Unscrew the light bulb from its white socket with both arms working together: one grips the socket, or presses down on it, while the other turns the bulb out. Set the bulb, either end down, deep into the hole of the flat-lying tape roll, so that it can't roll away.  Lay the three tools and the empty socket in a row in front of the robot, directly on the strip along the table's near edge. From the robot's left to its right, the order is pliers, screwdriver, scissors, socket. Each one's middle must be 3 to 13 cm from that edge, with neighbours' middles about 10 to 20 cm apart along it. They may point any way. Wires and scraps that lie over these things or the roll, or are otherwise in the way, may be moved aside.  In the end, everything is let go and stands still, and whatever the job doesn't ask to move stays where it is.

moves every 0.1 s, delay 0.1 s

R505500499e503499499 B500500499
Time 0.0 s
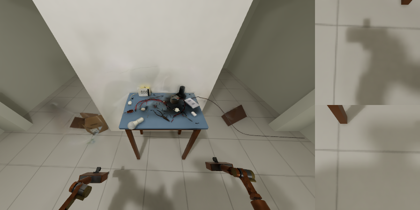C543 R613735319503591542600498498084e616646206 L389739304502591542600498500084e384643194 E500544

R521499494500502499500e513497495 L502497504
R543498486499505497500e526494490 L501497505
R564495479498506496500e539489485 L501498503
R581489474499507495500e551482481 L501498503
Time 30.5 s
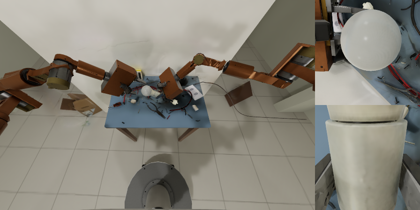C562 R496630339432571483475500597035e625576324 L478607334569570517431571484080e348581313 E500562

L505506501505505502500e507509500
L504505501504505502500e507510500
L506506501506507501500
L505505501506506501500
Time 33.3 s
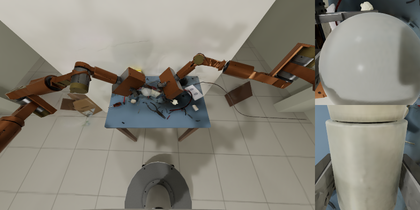C562 R496630338432571482475500597035e625576324 L485614336569570518434571476057e358594311 E500562

L500500499465464491500e515528489
L501500499465464490500
L500500499465464490500
L500500499465464490500
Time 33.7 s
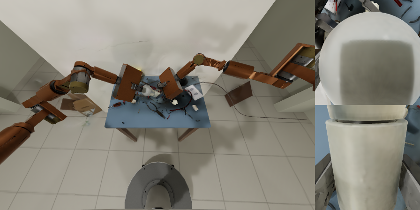C562 R496629339432571483475500597035e625576324 L484614336569570518476545414057e364604307 E500562

L500499499465464491500
L500500499464464491500
L500499499465464490500
L500499499465463490500
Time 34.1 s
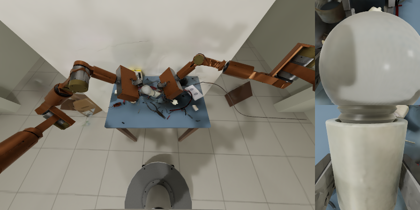C562 R496630339432571483475500597035e625576324 L484613336568571518534491407057e371613303 E500562

L500500499465464490500
L500499499465464490500
L500499499465464491500
L501499500465464491500
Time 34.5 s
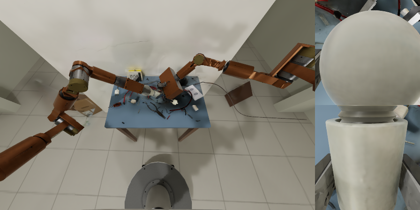C562 R496630339432571483476500597035e625576324 L484613336568571518571443459057e380621297 E500562

L501499500465464490500e532519484
L500500499481481494500e520512488
L501500499497497499500
hold
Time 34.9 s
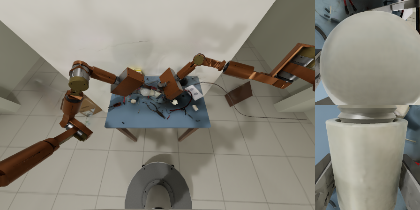C562 R496630339432572483475501597035e625576324 L484613335568571518572431502057e388626293 E500562

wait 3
L497497499
L495495499
L492492498
L489489497
